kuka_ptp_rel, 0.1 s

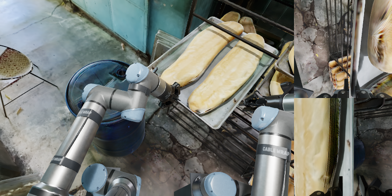R joints -106 -56 -114 -84 122 28, 298 -354 393, 38 44 -82, -52 -63 -58, 30. L joints -101 -68 -117 -67 57 -62, 337 -75 343, 16 -58 -80, 65 -54 53, 11. Camera -97 45 1063, 52 2 -85, 6 -100 1

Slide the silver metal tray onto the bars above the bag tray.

R: PTP_REL {A1 -0.18, A2 0.02, A3 0.25, A4 -0.37, A5 0.05, A6 -0.21}
R: GRIP(29.8)
L: PTP_REL {A1 -0.23, A2 -0.78, A3 0.12, A4 1.30, A5 -0.28, A6 -0.10}
L: GRIP(0.2)
